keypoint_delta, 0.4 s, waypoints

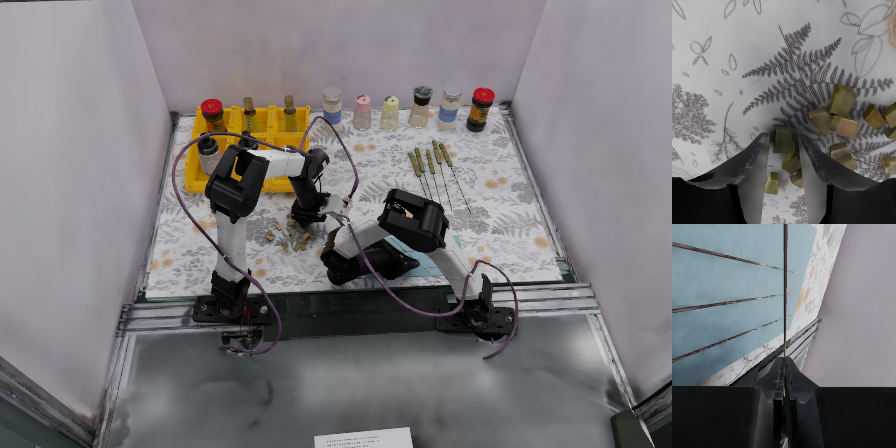R 201 1108 722, 75 43 51, 35 -90 26, 1. L -81 1138 875, 24 97 -9, -34 0 -94, 24. Camera 1155, 0 79 61, 100 0 0

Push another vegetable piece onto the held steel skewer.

R500500500502496501498504499 L500500501504499507498499491
